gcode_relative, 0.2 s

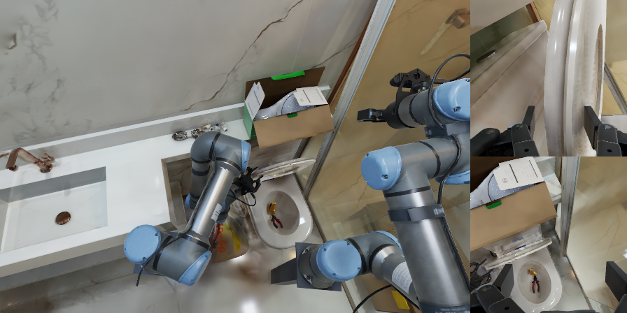R 375 -376 447, 50 -2 -86, -2 -100 1, 87. L 450 -81 -144, 72 -64 -26, -68 -61 -41, 49. Camera -113 24 1046, 48 2 -88, 8 -100 2

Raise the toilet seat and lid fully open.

T1 G91 G1 X0.0 Y0.0 Z0.0 A0.0 B0.0 C0.0 S87.0
T2 G91 G1 X7.7 Y2.7 Z2.3 A-0.2 B1.1 C0.8 S54.7
